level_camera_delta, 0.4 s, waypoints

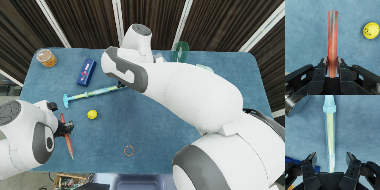R -111 708 369, -36 93 -9, 26 0 -96, 60. L -322 701 102, 0 100 0, 90 0 43, 18. Camera 813, 2 93 37, 100 -2 0

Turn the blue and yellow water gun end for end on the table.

R498504501499499502500 L500500500500500500482
